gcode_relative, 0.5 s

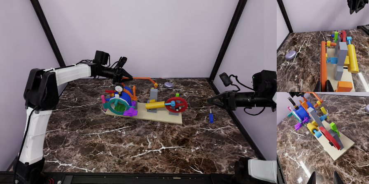R 261 -327 218, 45 76 -47, 67 -64 -38, 24. L 447 38 211, -4 -96 -27, -100 5 -1, 10. Camera -173 -25 634, 76 3 -65, 2 -100 -2

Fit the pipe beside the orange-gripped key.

T1 G91 G1 X0.0 Y0.0 Z0.0 A0.0 B0.0 C0.0 S23.9
T2 G91 G1 X-0.9 Y0.2 Z-7.4 A0.0 B0.0 C0.0 S0.0
